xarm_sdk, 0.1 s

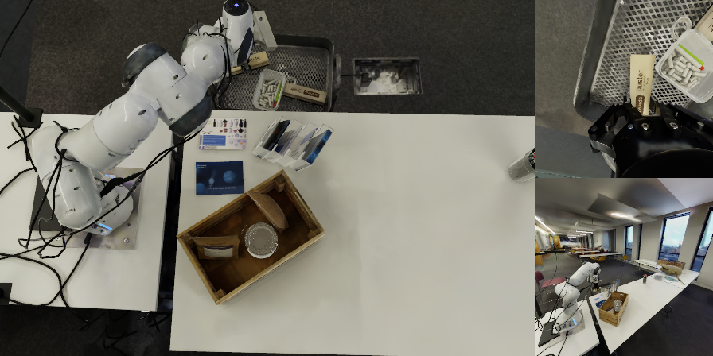R 369 521 -37, 1 0 -100, 36 -93 0, 41. Camera 485 -289 1517, -1 26 -97, 100 4 0
arm.set_servo_cartesian([369.5, 520.7, -36.8, 179.9, -0.5, 21.2])
arm.set_gripper_position(395)

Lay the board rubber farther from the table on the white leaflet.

arm.set_servo_cartesian([370.6, 518.0, 35.1, 179.9, -0.2, 22.3])
arm.set_gripper_position(10)
